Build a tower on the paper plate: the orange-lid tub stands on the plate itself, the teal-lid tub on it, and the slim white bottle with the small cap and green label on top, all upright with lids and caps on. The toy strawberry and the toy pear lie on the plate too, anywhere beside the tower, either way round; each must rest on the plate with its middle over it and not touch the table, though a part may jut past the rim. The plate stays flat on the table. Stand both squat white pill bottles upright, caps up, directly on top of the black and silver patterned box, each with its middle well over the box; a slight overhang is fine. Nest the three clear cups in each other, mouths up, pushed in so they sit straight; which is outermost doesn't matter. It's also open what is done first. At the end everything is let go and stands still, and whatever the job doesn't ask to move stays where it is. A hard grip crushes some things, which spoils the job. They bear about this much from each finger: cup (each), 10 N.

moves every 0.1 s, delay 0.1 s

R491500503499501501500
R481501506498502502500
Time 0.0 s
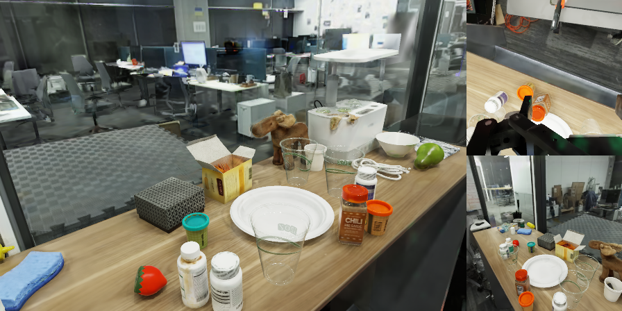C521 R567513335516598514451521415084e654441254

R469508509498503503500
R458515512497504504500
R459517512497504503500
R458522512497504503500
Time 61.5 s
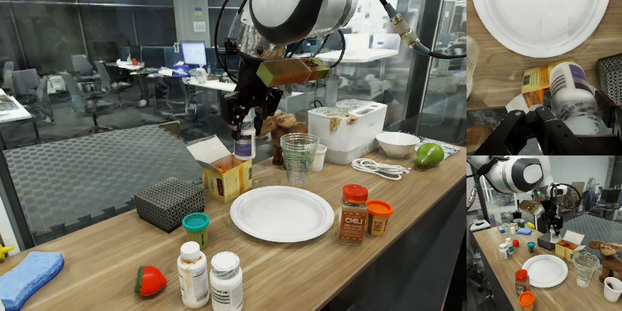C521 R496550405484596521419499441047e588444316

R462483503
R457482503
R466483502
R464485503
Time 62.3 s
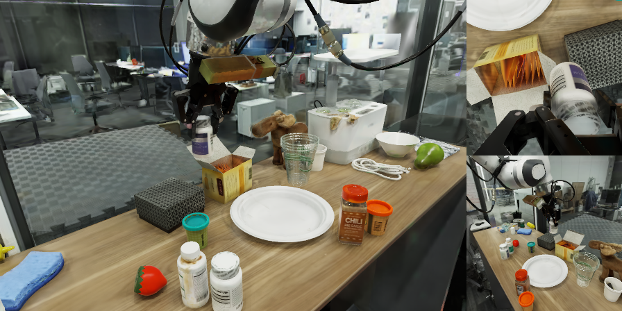C521 R473549405484597520419499441047e576455321

R460493504
R458494505
R464493504
R471498504
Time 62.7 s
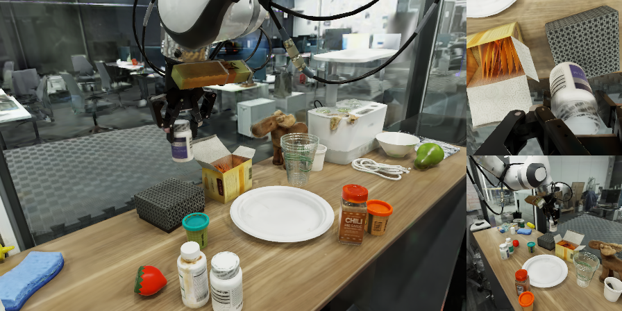C521 R463552405484597520419499441047e569463323

R479501505
R485502504
R489497503
R493495502
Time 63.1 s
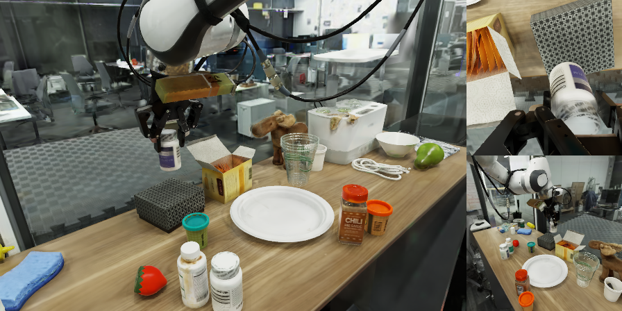C521 R457558406484597520419499441047e565470325

R496492501
R498491500
R499491500
R499489500
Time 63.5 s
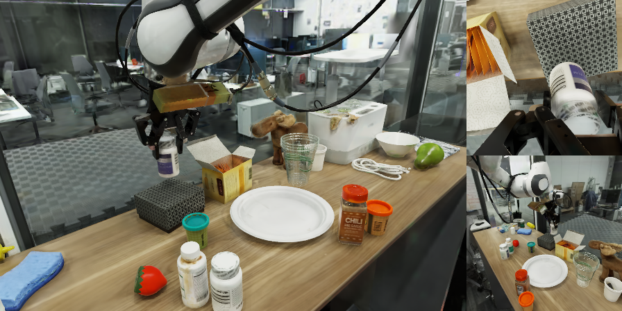C521 R456561406485597520419499441047e563473326

R499489500
R498489501
R498488501
R498486501
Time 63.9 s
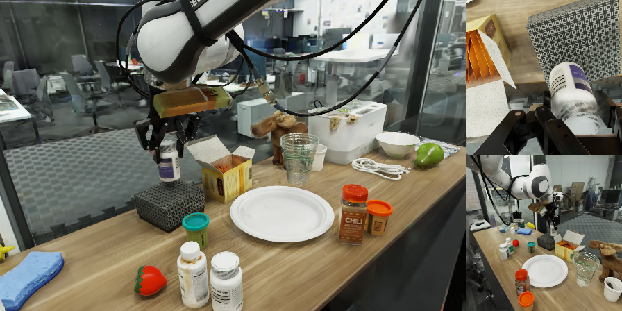C521 R457563406485597519419499441047e563474326

R498484502
R498482502
R498481502
R498481501
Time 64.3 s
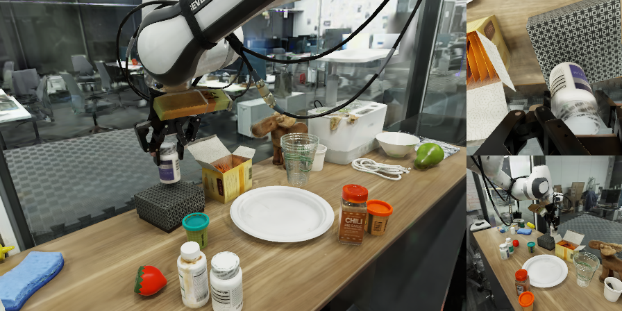C521 R456563406486597519419500442047e563475326

R499484500
R501488498
R504492497
R506496498
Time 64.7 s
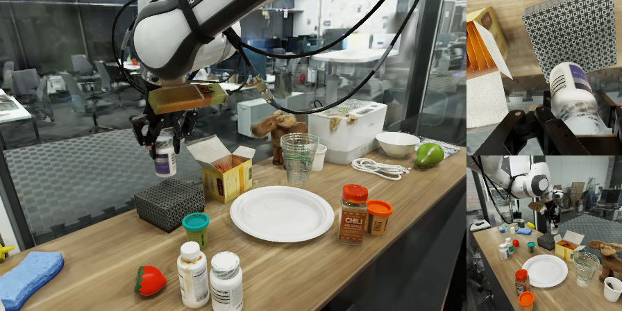C521 R455560407484596522418500443047e563475326

R506498498
R505500499
R504501498
R502502498
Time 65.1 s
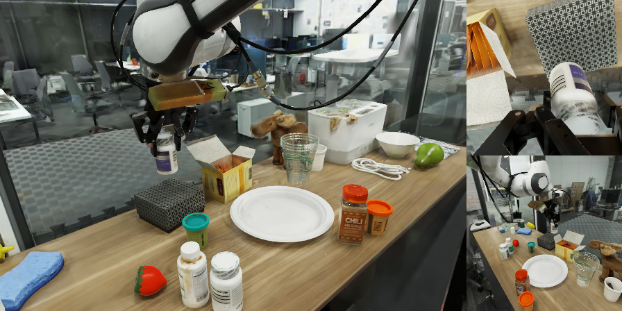C521 R456559407486597522418501443047e563474325

R502502498
R501501498
hold
hold
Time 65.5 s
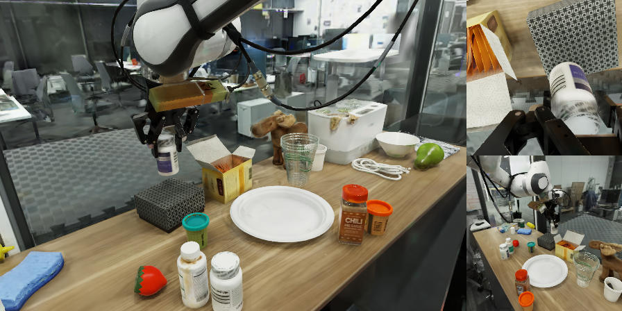C521 R456559407486597521418501443047e563474325

hold
hold
hold
hold
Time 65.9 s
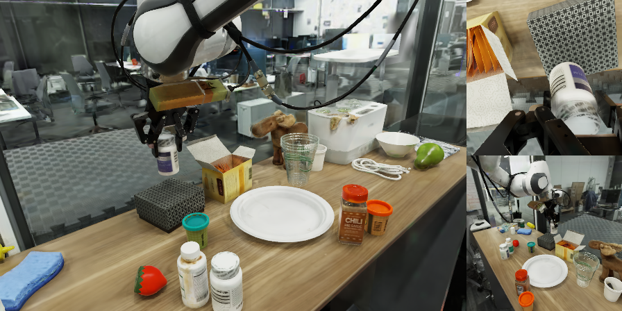C521 R456559406486597521418501443047e563473325

hold
R499511500
R499521500
R498524500
R496524502
R494519504
